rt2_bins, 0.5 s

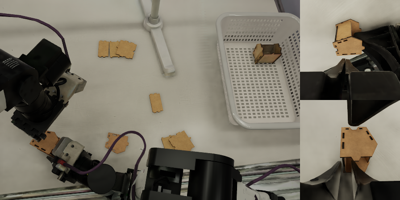R 145 186 26, 47 88 -12, 88 -47 0, 20. L 177 201 100, -1 1 -100, -53 -85 0, 0. Camera 21 5 719, 37 -9 -93, -2 -100 9

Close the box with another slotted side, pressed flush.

0 128 128 127 128 128 128 195 129 128 128 128 127 127 255
